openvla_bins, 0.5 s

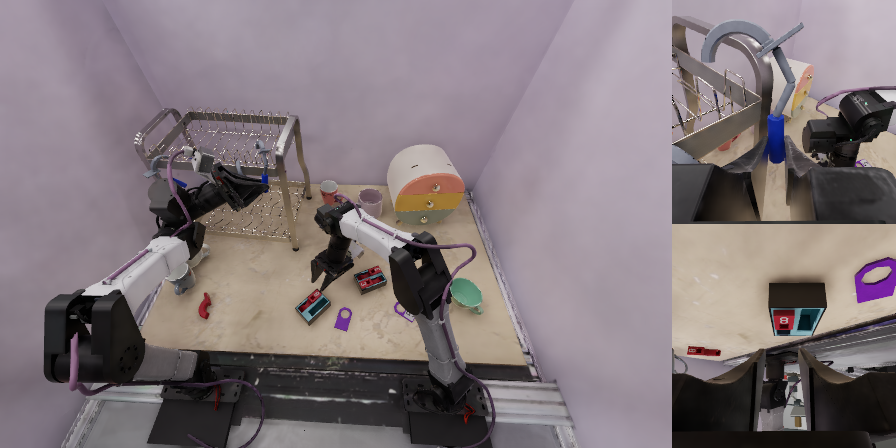R -46 174 780, -23 78 59, 70 55 -45, 33. L -187 -101 659, 83 -52 18, 50 57 -66, 15. Camera 801, -1 -63 -78

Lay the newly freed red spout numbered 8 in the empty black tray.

128 128 128 128 128 128 95 128 128 128 128 128 128 0
